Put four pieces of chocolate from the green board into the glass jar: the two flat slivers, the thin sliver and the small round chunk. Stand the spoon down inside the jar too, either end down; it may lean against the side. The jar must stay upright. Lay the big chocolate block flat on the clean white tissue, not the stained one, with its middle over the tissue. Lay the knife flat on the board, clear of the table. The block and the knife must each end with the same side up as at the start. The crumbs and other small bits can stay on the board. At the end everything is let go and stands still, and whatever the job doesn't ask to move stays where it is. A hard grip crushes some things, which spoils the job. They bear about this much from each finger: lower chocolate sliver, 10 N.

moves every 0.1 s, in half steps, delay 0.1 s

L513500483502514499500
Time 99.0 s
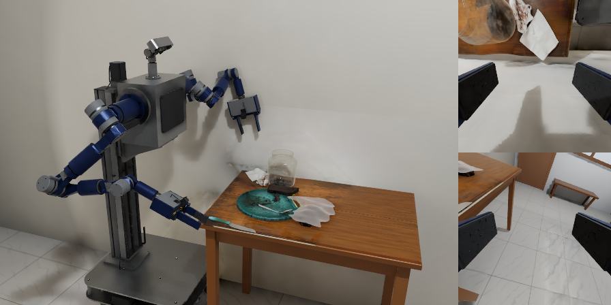C520 R478690582587538470479474406086e339671614 L528664773527596490411529535086e477607719

L524502466504526499500
L539502443507540495493
L550504427508552493493e492550503
L556504418508558493491e505554507
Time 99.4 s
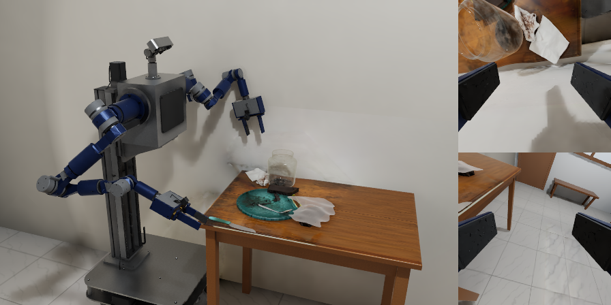C520 R478690582587538470479474406086e339671614 L536663763528595486423531556082e475610718

L553508422509558497493
L554506419509558497492
L555504417508558493493
L551502416508558493492e519530512
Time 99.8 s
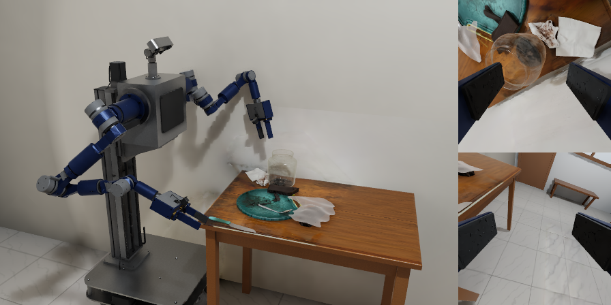C520 R478690582587538470479474406086e339671614 L548664744526595480458529586071e477616719

L544504414509558495494e525534517
L532508412511558494492
L525504410510558492493
L516504407508558493492
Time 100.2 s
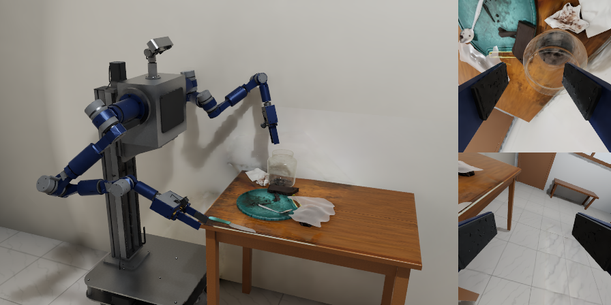C520 R478690582587538470479474406086e339671614 L556664725521595477502524597061e480620722

L510504409509556495493e522518513
L504506409509558495492e525522517
L498514411509558495494
L497530420509558495492
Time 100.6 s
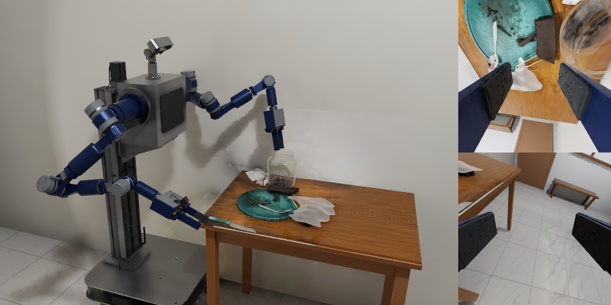C520 R478690582587538470479474406086e339671614 L558665705515595474545516588051e484622724

L497542431510558492493
L495560444508558493492e520534520
L493578456509558495493e523546528
L491596469511556494492
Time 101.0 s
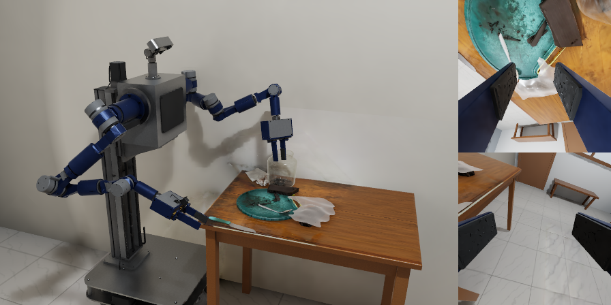C520 R478690582587538470479474406086e339671614 L557674690509596475580508559041e487626726

L490600472509558495493
L492602484507552495493
L497604492507546495494
L500588506506524498500e515540531
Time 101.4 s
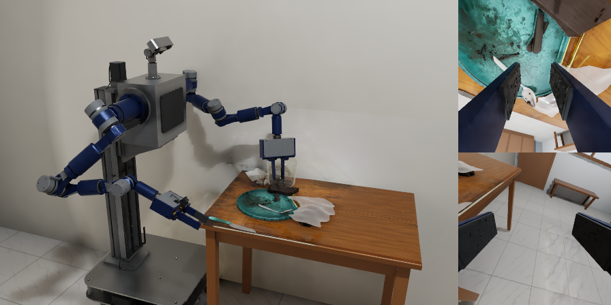C520 R478690582587538470479474406086e339671614 L556695684505597478598500521032e490633731

L505574520e508542527
L501550515
L500528506
L499512503
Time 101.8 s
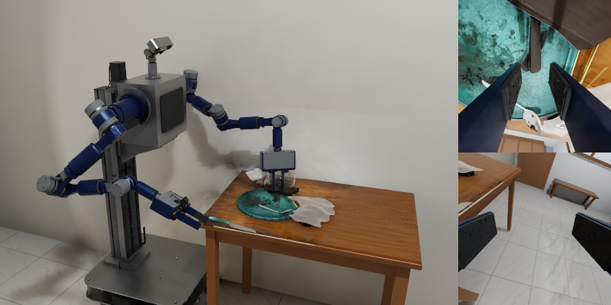C520 R478690582587538470479474406086e339671614 L556707687504598479599499515030e492639735

L499506503
L498504501
L499504503
L499504503
L498504501
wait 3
L499516504501502502500
L498532507501504504500
L499534504
